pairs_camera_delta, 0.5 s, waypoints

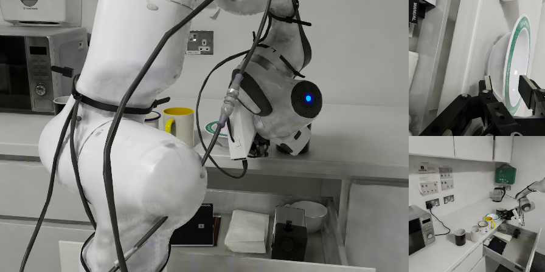R 103 2 1235, -26 20 94, -13 -98 18, 36. Camera 435, 0 -95 -31

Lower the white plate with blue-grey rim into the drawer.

position x=-4 y=+9 z=+39 rotation rx=+0.3 ry=+1.8 rz=-0.1 grip=-4
